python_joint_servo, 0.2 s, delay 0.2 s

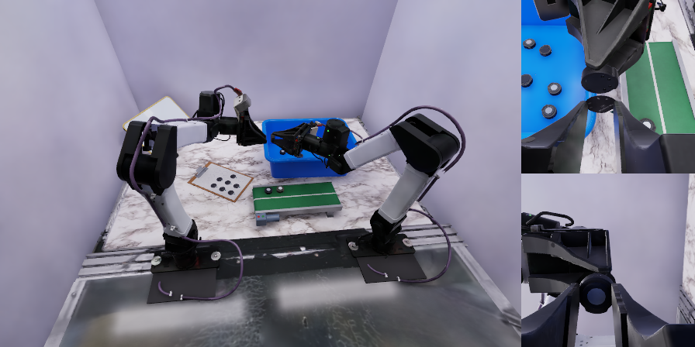R joints 31 87 33 58 -25 94, 299 -3 232, 56 83 5, -2 8 -100, 27. L joints -18 84 57 10 72 17, 293 49 240, -2 -99 -10, -100 2 1, 22. Camera -386 112 710, 73 -6 -68, -8 -100 0
right.servo_j([0.543, 1.516, 0.580, 1.004, -0.430, 1.647])
right.gripper.move(0.027)
left.servo_j([-0.322, 1.470, 0.990, 0.168, 1.265, 0.295])
left.gripper.move(0.022)

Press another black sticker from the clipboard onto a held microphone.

right.gripper.move(0.015)
left.servo_j([-0.321, 1.476, 0.998, 0.183, 1.264, 0.273])
left.gripper.move(0.012)
